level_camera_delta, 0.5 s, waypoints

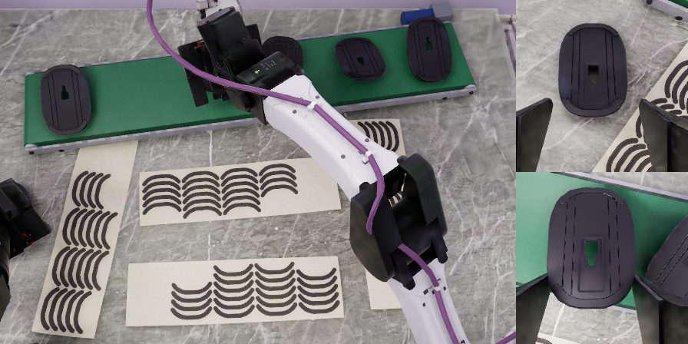R -44 762 501, -27 69 67, 93 1 37, 79. L -381 781 239, -38 61 69, 85 -6 52, 85. Camera 863, 2 92 39, 100 -2 0

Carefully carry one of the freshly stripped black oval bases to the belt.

R494518500502501499486 L498512496497500502501
